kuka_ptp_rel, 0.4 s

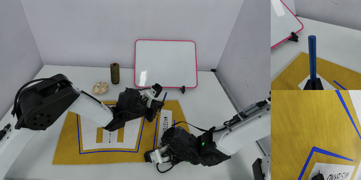R joints 68 93 27 12 29 -55, 196 -140 14, 64 28 -71, 66 28 70, 0. L joints -57 137 81 44 3 1, 339 -139 97, 48 -85 -20, -87 -49 0, 6. Camera -178 16 620, 76 -6 -65, -5 -100 4

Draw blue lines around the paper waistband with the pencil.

R: PTP_REL {A1 0.06, A2 1.17, A3 0.06, A4 0.07, A5 0.11, A6 -0.09}
L: PTP_REL {A1 0.17, A2 0.02, A3 0.07, A4 -0.01, A5 0.49, A6 0.39}
L: GRIP(0.0)
